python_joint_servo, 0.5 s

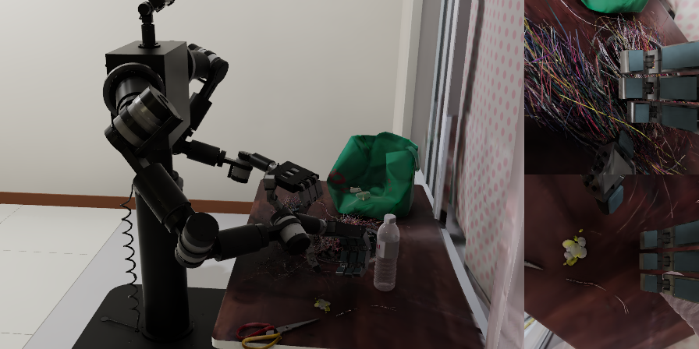R joints 131 -42 -136 -74 77 26 -47, 504 -233 55, -9 -43 -90, -97 -16 17, 55, tips -111 -59 135, -117 -121 135, -93 -142 135, -69 -160 128. L joints -66 -111 -109 104 -81 -43 -58, 382 83 87, 2 13 -99, 100 -4 1, 7, tips -111 72 125, -94 93 120, -62 101 116, -40 118 108. Camera 463 -1776 913, -9 93 -34, 99 10 0
right.servo_j([2.288, -0.741, -2.381, -1.288, 1.348, 0.456, -0.814])
right.gripper.move(0.055)
right.move_thumb(-0.111, -0.059, 0.135)
right.move_index(-0.117, -0.121, 0.135)
right.move_middle(-0.093, -0.142, 0.135)
right.move_ring(-0.069, -0.160, 0.128)
left.servo_j([-1.143, -1.945, -1.910, 1.813, -1.413, -0.745, -1.019])
left.gripper.move(0.007)
left.move_thumb(-0.111, 0.072, 0.125)
left.move_index(-0.094, 0.093, 0.120)
left.move_middle(-0.062, 0.101, 0.116)
left.move_ring(-0.040, 0.118, 0.108)

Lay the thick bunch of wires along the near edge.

right.servo_j([2.284, -0.741, -2.383, -1.292, 1.347, 0.464, -0.812])
right.gripper.move(0.054)
right.move_index(-0.117, -0.122, 0.135)
right.move_middle(-0.094, -0.142, 0.135)
left.servo_j([-0.811, -1.986, -1.693, 1.841, -1.878, -0.585, -0.500])
left.gripper.move(0.006)
left.move_thumb(-0.112, 0.072, 0.125)
left.move_index(-0.094, 0.094, 0.120)
